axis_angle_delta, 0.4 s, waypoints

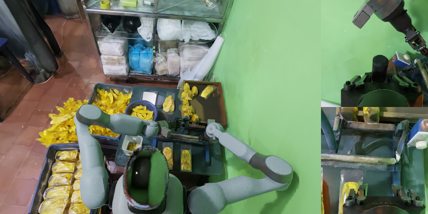R 433 -338 189, 18 0 -98, 0 -100 0, 53. L 500 -210 345, 44 -81 -37, -57 6 -82, 29. Camera -105 -36 1387, 56 2 -83, 7 -100 3

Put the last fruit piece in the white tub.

right rotation: 0.36 0.86 -0.35 0.1; gripper: 5.4
left position: -0.6 -0.2 -0.3; rotation: -0.08 0.76 -0.65 0.8; gripper: 5.5
